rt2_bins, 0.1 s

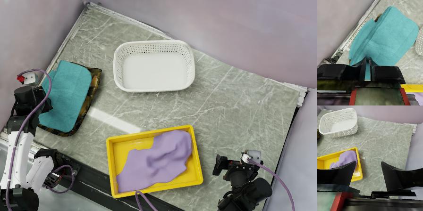R 288 -322 243, 82 33 -46, 32 -94 -10, 86. L 218 428 137, 59 39 -71, 62 -78 9, 9. Camera 87 -132 1241, 26 12 -96, 41 -91 0

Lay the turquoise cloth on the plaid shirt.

0 129 122 129 126 128 128 0 128 125 124 128 127 129 255
